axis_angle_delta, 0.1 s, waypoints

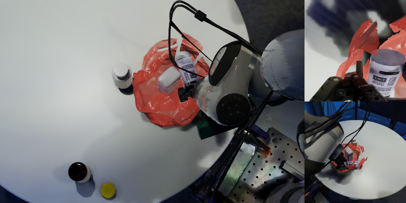R 401 -156 44, 34 -29 -89, 62 78 -2, 56. Camera 314 199 1184, 14 -21 -97, -83 -56 0

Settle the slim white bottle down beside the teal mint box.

position: 0.4 0.3 -1.6; rotation: 0.85 0.40 0.35 2.2; gripper: 5.6
